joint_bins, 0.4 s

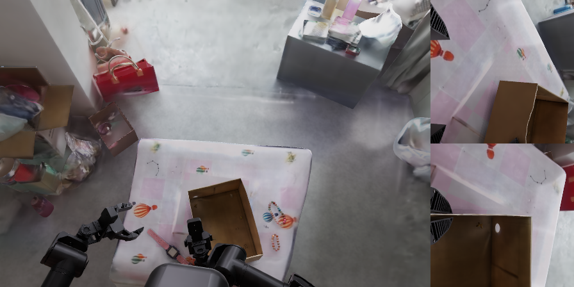R joints -18 -25 69 -106 -60 27 -56, 353 37 120, 65 23 -73, 32 -95 -1, 3. L joints 21 40 -1 -99 11 8 -43, 367 255 136, 49 -64 -59, -80 -60 0, 94. Camera 78 -49 1401, 45 2 -89, 8 -100 1

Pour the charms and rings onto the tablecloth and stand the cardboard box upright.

116 122 90 112 59 152 113 0 128 128 128 128 128 128 128 255
